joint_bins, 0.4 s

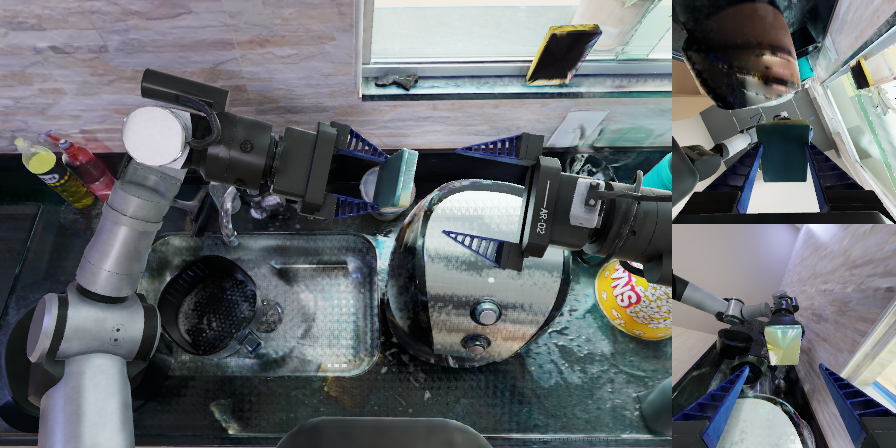R joints -44 -90 30 -98 -1 -55 -21, 413 -141 569, 21 98 2, 90 -20 39, 102. L joints -75 40 -20 -71 118 78 -15, 442 -53 543, -6 -94 -34, 90 -19 39, 60. Camera 139 -2 1027, 45 2 -89, 0 -100 -3

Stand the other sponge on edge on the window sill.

100 148 141 114 150 161 149 255 128 128 128 128 128 128 128 45
